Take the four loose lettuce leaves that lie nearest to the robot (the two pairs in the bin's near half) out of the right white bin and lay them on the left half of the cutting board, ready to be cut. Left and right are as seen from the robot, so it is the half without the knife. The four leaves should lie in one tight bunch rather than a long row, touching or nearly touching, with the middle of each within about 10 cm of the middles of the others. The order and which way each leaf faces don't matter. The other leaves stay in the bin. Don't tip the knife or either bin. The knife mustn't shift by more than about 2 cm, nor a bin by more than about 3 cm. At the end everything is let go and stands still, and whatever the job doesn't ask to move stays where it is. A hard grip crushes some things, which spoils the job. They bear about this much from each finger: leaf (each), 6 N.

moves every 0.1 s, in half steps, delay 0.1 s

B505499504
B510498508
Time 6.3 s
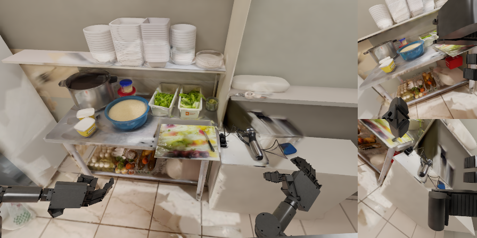C541 R610665349481568571402495479124e608632246 L398676342463550579592511537129e388628254 E500543

B514497512
B518496514
B519496516
B520495516
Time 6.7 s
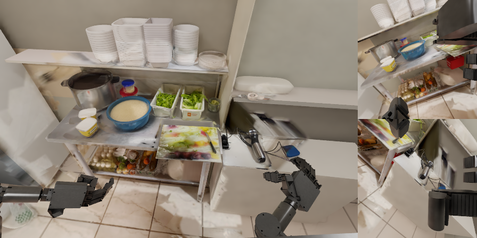C541 R610662351482568571402495479123e607629247 L399673345463550579593511536129e387625256 E500543

B520495516
B520495516
B520495516
B520495517
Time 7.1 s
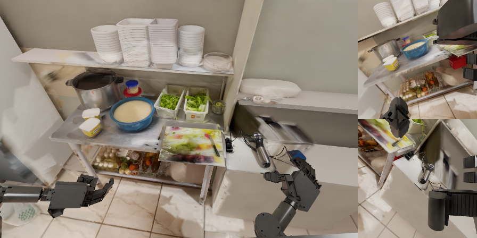C543 R608668350481568571403495478123e606634246 L396678341462550578592511538129e386630253 E500543

B520495517
B520495517
B519495517
B519496516
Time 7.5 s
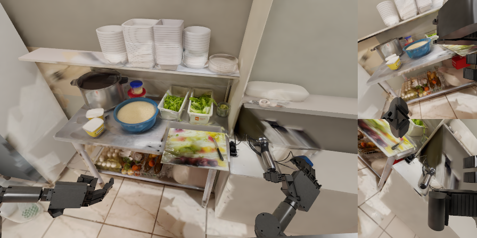C541 R610663351481568571402495479123e608629247 L399673343463550578592511537129e388625255 E500543

B519496516
B520496516
B520495516
B520495516
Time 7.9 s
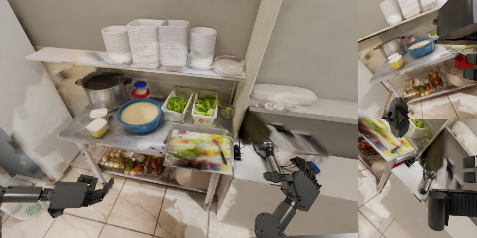C542 R608666352482568571402495479123e606633248 L397677346463550579592511537129e386629257 E500543

B520495517
B520495516
B520495516
B520495516
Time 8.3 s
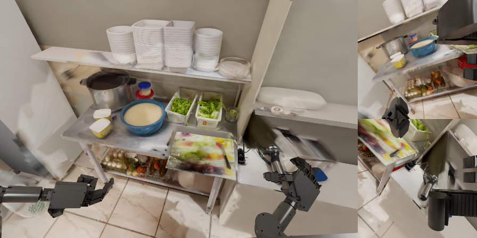C541 R608663351482568571402495480123e603630247 L396674347464550579593511535129e384626258 E500543

B519495516
B519495517
B519495517
B519495516
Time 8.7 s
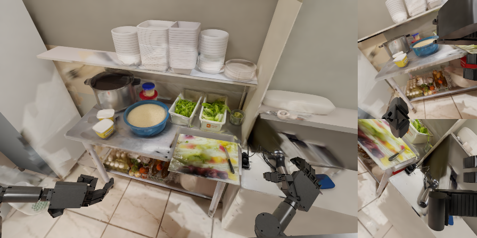C541 R607667348482568571402495480123e603633244 L395677344464550579593511536129e383629256 E500543

B520495516
B520495516
B520495516
B520495517
